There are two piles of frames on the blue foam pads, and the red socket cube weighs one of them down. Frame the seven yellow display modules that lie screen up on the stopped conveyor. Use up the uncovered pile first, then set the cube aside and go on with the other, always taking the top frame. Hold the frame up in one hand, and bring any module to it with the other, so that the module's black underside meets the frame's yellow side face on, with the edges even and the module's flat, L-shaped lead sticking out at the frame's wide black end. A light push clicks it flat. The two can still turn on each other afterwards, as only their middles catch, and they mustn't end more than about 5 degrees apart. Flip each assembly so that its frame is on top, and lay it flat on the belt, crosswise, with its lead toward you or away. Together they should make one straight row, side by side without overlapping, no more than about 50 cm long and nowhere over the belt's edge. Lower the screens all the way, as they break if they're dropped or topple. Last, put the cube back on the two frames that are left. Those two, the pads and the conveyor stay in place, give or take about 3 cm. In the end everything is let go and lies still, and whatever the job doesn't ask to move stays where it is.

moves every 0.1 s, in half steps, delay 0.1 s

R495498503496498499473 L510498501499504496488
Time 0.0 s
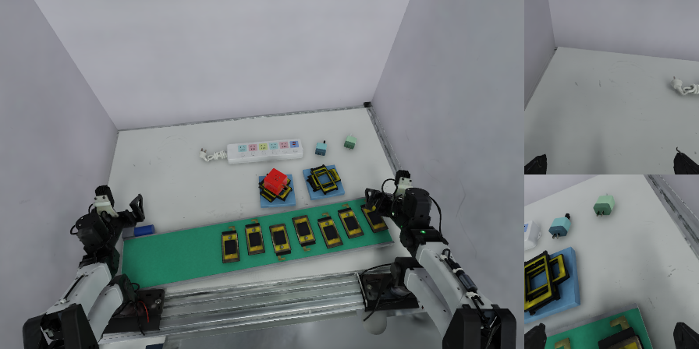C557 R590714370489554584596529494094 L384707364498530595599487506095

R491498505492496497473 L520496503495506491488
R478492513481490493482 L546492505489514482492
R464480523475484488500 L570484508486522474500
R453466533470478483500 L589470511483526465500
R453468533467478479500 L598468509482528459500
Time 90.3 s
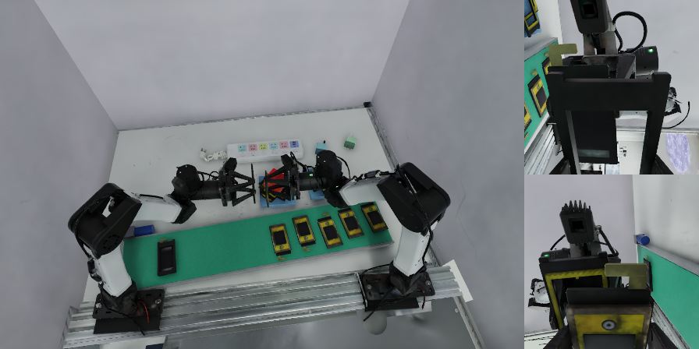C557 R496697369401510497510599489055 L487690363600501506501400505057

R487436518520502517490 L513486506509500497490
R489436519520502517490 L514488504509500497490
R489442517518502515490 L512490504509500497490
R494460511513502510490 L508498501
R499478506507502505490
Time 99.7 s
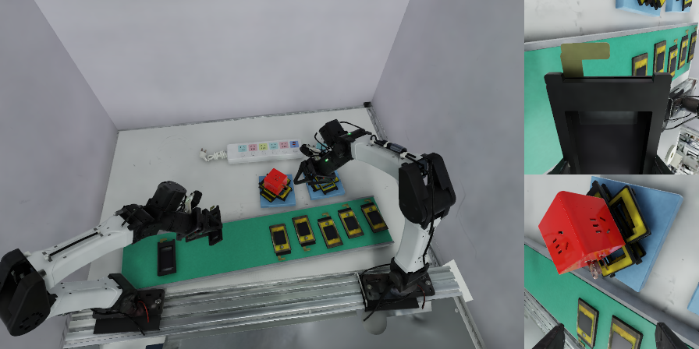C557 R527715381441580492576558529067 L456708336565575512575434507057

R621552518504500432500 L389582459500482569490
R603536513500502445500 L409566476500484555490
R599530515502502448500 L414562481499482550490
R595526514501502452500 L421556486499482546490
R593524514501502452500 L426554483499482544490
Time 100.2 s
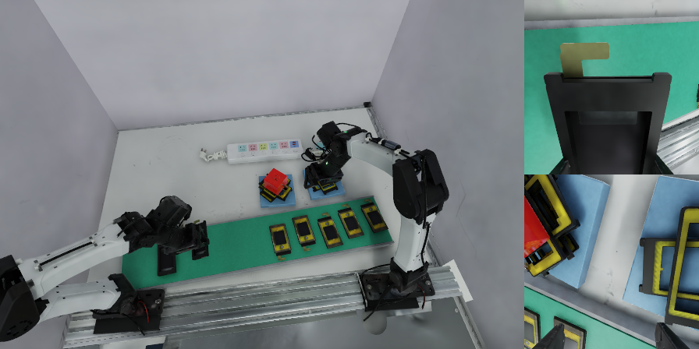C557 R539724383468595496588531536067 L444717327538592513592461509057

R581516510498504461500 L437544489501484535490
R577512510497504463500 L444544496500484530490
R574510505497504465500 L449542501498486528490
R572508505497506465500 L455540501496488526490
R568508502497506467500 L458540500494490525490
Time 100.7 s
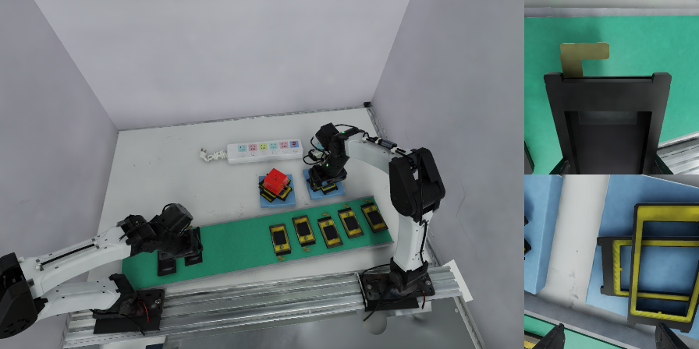C557 R544728385481598498590519539067 L440720325526596513595472511057

R566506502497506469500 L462538500496490524490
R559502499496504473500 L465530503499490520490
R559502499494504473500 L467530503497490520490
R559504499494504473500 L469530505497490520490
R557504496494504475500 L471530506497490518490
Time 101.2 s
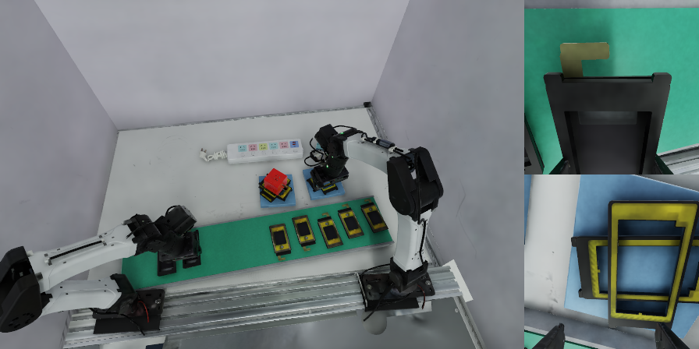C557 R548730387490599500591509540067 L438723324519598510597480513057

R553500496493506477500 L473524508500490516490
R549494495493506481500 L474516508500492512490
R548494493492506483500 L474514510502492510490
R546494493492506483500 L476514509502492510490
R545492495492506485500 L476514509502492510490
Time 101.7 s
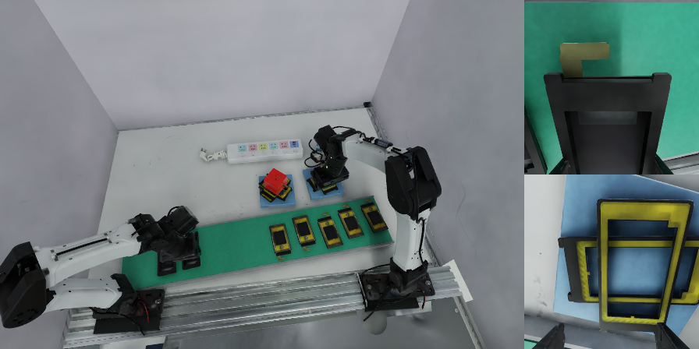C557 R549731387493600501591506540067 L437725324517598509597482513057

R541492494492506487500 L477514507501492510490
R534496491494506489500 L481512505501494508490
R528500490493506493500 L484510502499496506490
R518502490495504495500 L488506500
R507502493 L492504499
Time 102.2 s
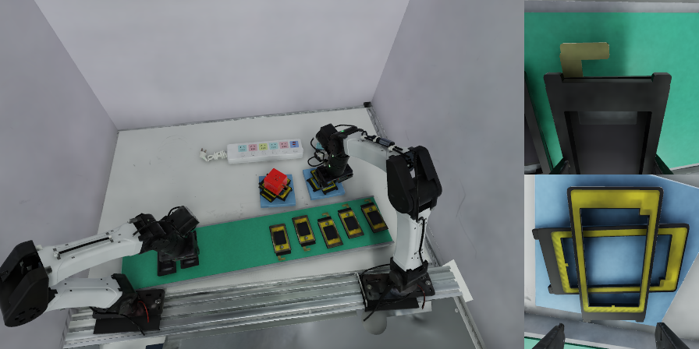C557 R554730387499600499592501539067 L435726325513599511598486515057

R501502496 L496502497
hold
hold
hold
hold
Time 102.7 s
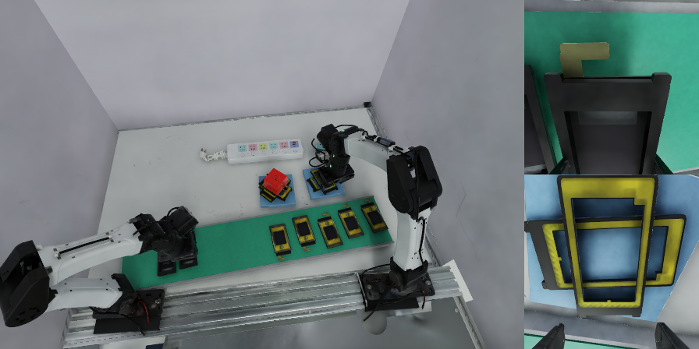C557 R554730386500600498592501538067 L434726325512599510598487516057

hold
R498506500 L504504501498500502490
R500512498 L506510503495500505490
R501524496 L505520505490500511490
R503532496 L509522507490500511490
R503532496 L514510512493500507490
R500532500 L520502517498500502490
R500528502 L521498519498500500490
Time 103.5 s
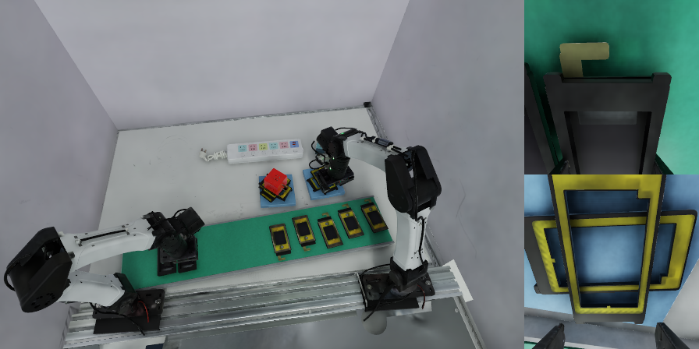C557 R555733385500600497592501538067 L433732323502600502599497517057

R500526502 L520500517500500500490
R500522500 L518502515498500502490
R500520500 L518506513498500502490
R500516500 L518504513
R500514500 L516506513
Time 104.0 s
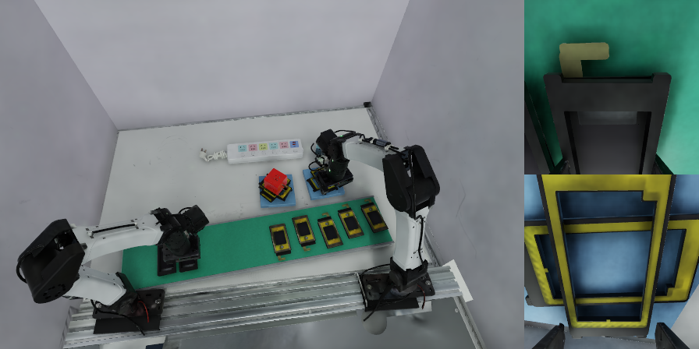C557 R555735386500600498592501538067 L433733324498600498598502517057

R502512498 L516508513502502498490
R502510498 L516508513
R502510498 L516508513
R500508498 L516508513
R500506500 L516508513
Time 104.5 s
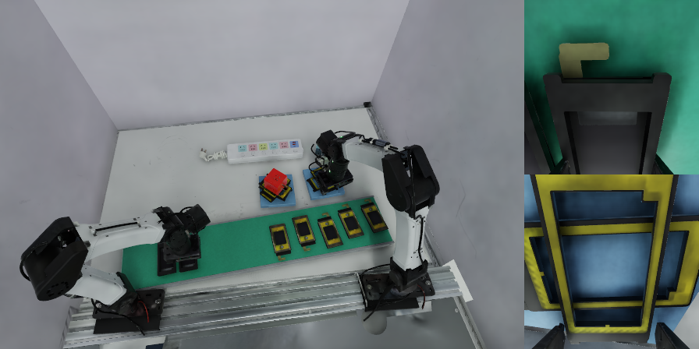C557 R555736386500600498592501538067 L433733324497600497598504517057

L516508513
L516508513
L516506513
L516508513
L516508513503502494490
L516508513503502494490
L516506513503502494490
L518506513503502494490
L516506513503502494490
R500500498500500500474 L509504505502500498490
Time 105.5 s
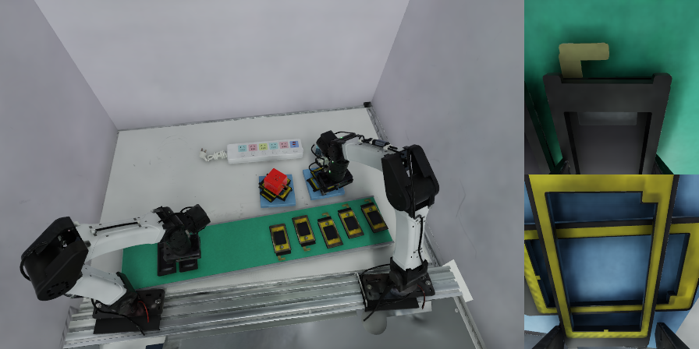C557 R555737386500600498592501538067 L433733324497600497598504517057

R500500498500500500474 L500500500500500500490
R500500498500500500483 L500500500500500500514
R500500498500500500486 L500500500500500500506
R500500500500500500486
R500500500500500500486
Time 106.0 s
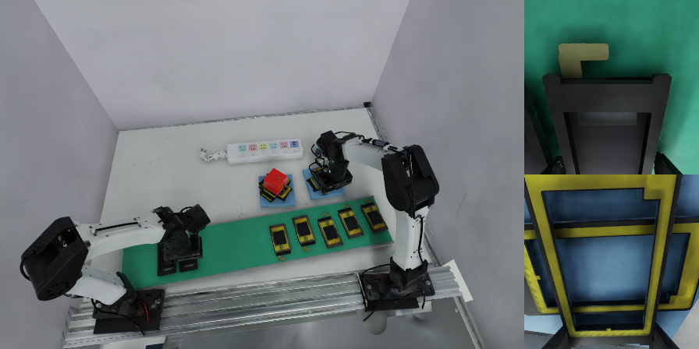C557 R555737386500600498592501538057 L433733324497600497598504517064

hold
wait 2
R500494500 L500496500503500496500
R500490500 L500490500505500495500
R500478500504500503490 L500478500507500491500
R500464500506500503490 L504462503512500488500
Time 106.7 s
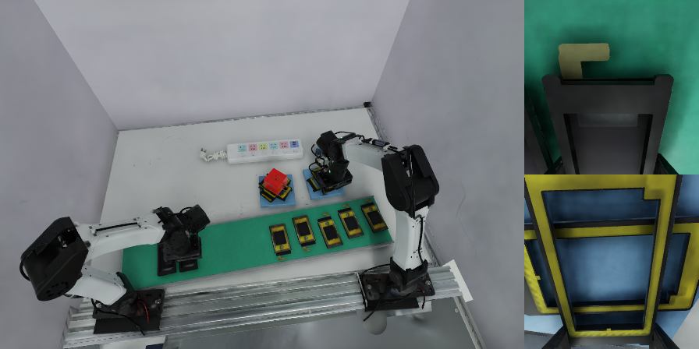C557 R555737386500600498592501538057 L433733324498600498598503517062

R500450500506500503490 L504452503510500487500
R500438500508500503490 L500448498507500493500
R494426501507500507490 L497450495503500496500
R488420500506502511490 L500446500
R470420496503504523490 L518440515502502486521
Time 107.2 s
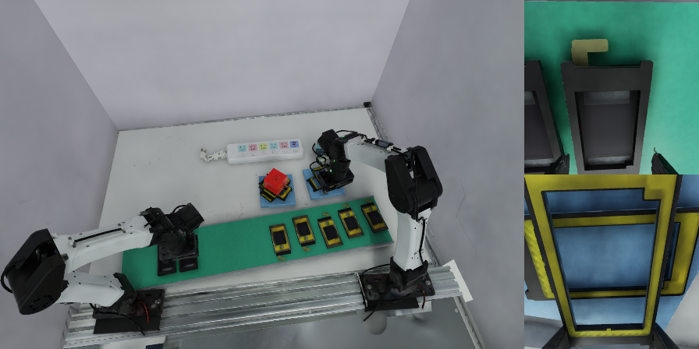C557 R555734385499600498592501538057 L433727324503600502598497517062

R454418495501506533490 L529440524504502476521
R437416491497508546490 L543442537504504462514
R427414487496510554490 L556444543505508450500
R419414484495512560490 L569440551509510443500
R416414481495514562490 L580438558512512435500
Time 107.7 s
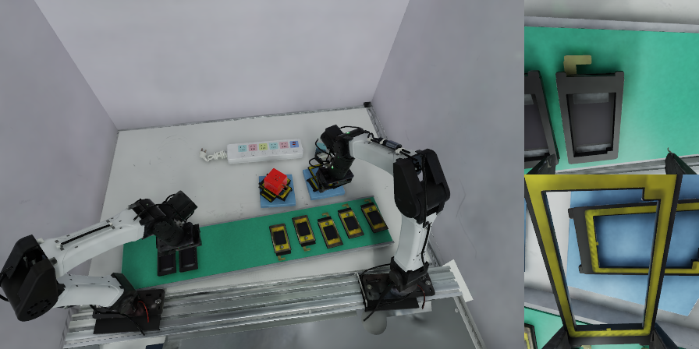C557 R549726382482598495592518534057 L436720329515599503596484521082

R412416477493512564490 L590432564516514432500
R413422473492512566490 L593428568519514430500
R413426475492512566490 L595422569519516428500
R410424477494512568490 L597420569521516428500
R408418480494512568490 L595420571519516428500
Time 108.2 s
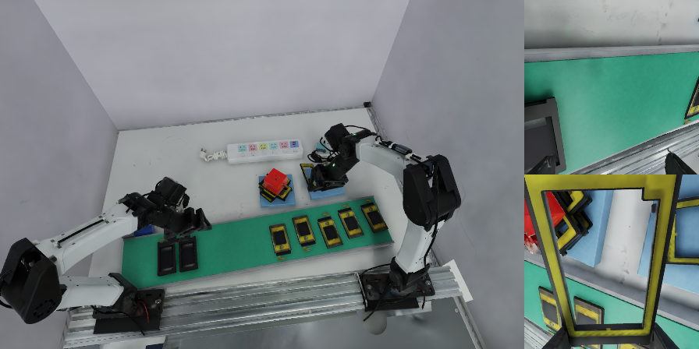C557 R537718376453588490584548524057 L445714339546588507586453521082

R405412484496512570490 L595420571521516428500
R403410484498510570490 L595418571521514426500
R400408481498508570490 L593414570523514427500
R398406479499506573490 L591412568521512424500
R400402481499506573490 L585416565519512426500
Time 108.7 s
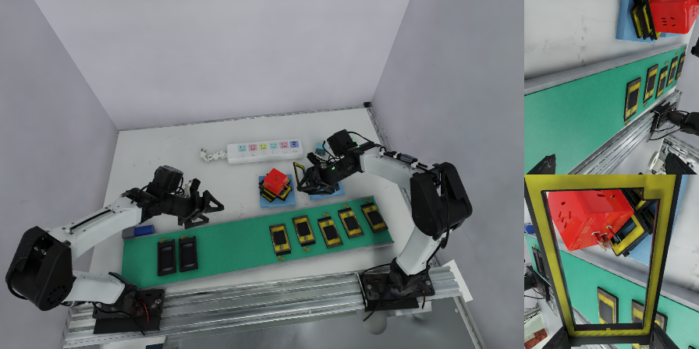C557 R525712371427568491567573510057 L457707351574567511565426515082

R401398483499506573490 L582418563519512426500
R403392486501506573490 L578416560519512428500
R403386486503504575490 L576410558521512426500
R405384484505504576490 L572402557523512427500
R410378482507504574490 L570402549522512431500
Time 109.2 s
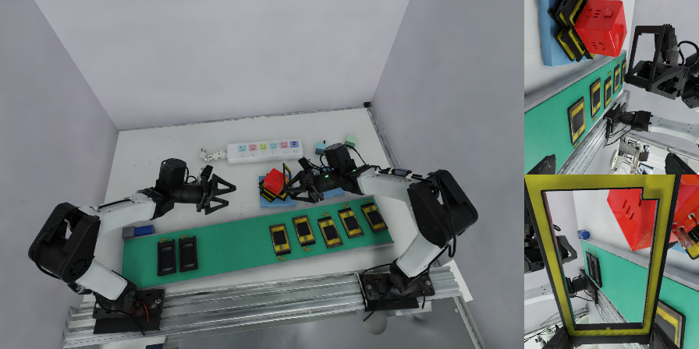C557 R510707366408538496539592497057 L471701365593533514532406512082

R416380483508502570490 L561404537524512437500
R433394488510500558490 L551408524524512449500
R443414491507500546490 L544408515526512459500
R452424495509502536490 L544412506525512467500
R456434494510502530490 L543424498524512475500
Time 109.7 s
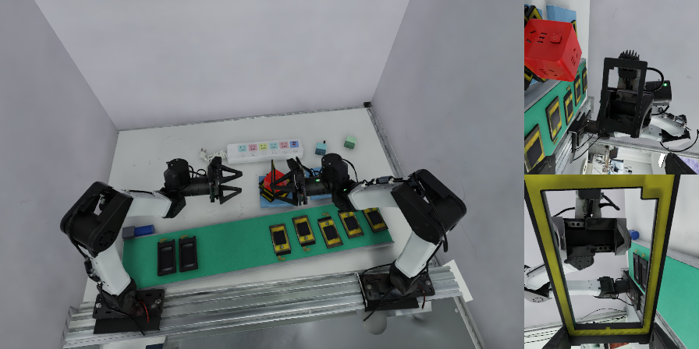C557 R499696364401513498513599494057 L477696373598510516508401509082

R462446494510502526490 L539442494519512481500
R468452495509502522490 L535454493517510484500
R476458498510502518490 L529458494516508486500
R474460498510502516490 L527460494516508488500
R472462498512502514490 L527460496516506490500
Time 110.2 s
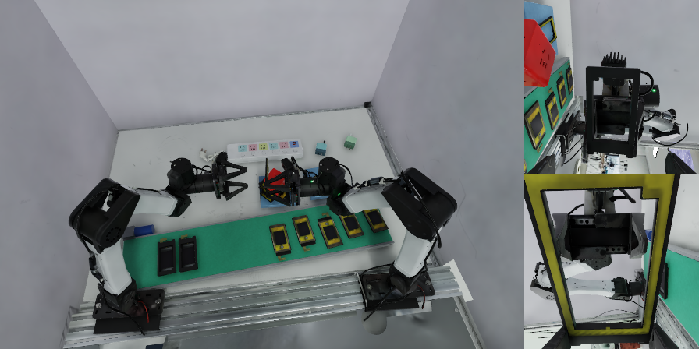C557 R495693362400506498506600493057 L481693373599504513503400507082

R468464497510502512490 L527460498515506492500
R470464500512500512490 L527462498513506492500
R475460502512500512490 L523466495513504492500
R481458505512502512490 L519472495511504494500
R481454507514502514490 L517474494511504494500
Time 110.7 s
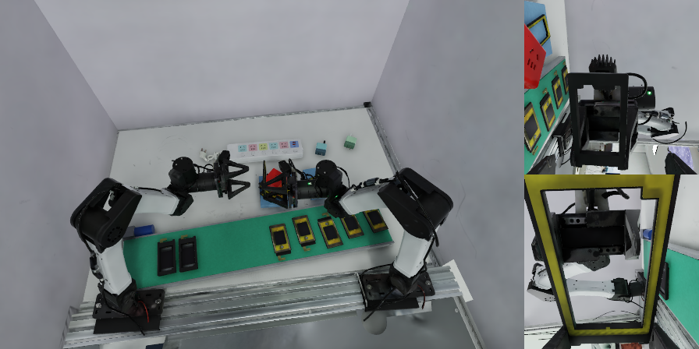C557 R494695361400507498507599492057 L483692373599503512502400505082

R481452505514500514490 L515472496511504494500
R481452503514500514490 L515472496511504494500
R483456504512500512490 L515474496511504494500
R490470502509500509490 L510478498509502495500
R497484504505500505490 L504488499507502497500
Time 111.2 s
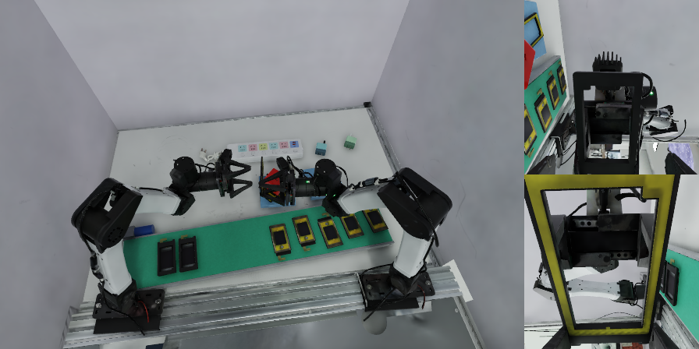C557 R491690362400502498502600496057 L484689372599501511501400502082

R500494502 L500496500
hold
hold
hold
R502504500
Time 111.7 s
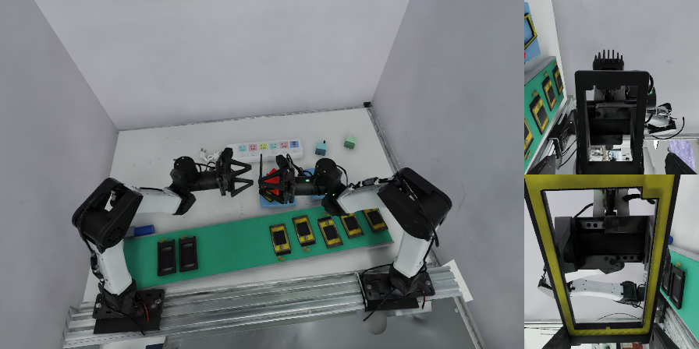C557 R491689362400500499500600498057 L485688372599499511499400500082

R502504500
R502504500
R502504500
R502504500
hold
R499504496 L502500498
R494504489498498498490 L505498495
R490504482498494498490 L509498491502502500500
R487504476498494498490 L512496488504504501500
R487504476498494498490 L514496488504504501500
R487504476498494498490 L515496484504506501500
R489504478498494498490 L513498482502508500500
R489502478 L511500477502510500500
